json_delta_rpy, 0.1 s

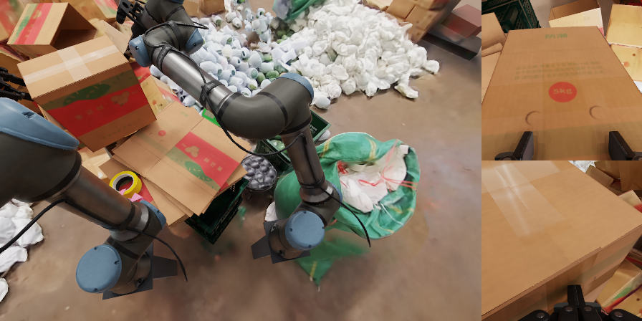R 710 234 1050, 11 70 -71, 99 -9 6, 0. L 558 521 1042, 32 -47 -82, 88 48 7, 70. Camera -62 -18 1569, 45 -17 -87, -18 -98 9

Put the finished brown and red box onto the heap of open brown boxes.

{"right": {"position": {"x": 1.7, "y": 4.8, "z": -0.1}, "rotation": {"roll": 0.2, "pitch": -0.3, "yaw": -0.3}}, "left": {"position": {"x": 3.0, "y": 5.4, "z": -0.5}, "rotation": {"roll": 0.2, "pitch": -0.7, "yaw": -0.3}}}
